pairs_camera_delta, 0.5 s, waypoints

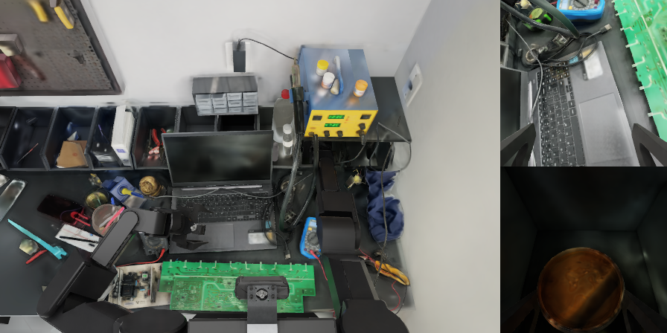R 243 -100 1375, -1 -43 90, 100 -1 1, 69. L -128 179 1054, 73 19 65, -16 98 -11, 84. Camera 1180, 0 -49 -87

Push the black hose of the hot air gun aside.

R: position x=+0 y=-1 z=-1 rotation rx=-0.2 ry=+0.1 rz=+0.6 grip=+15 | L: position x=+0 y=+0 z=+0 rotation rx=+0.2 ry=+0.4 rz=+0.1 grip=+2
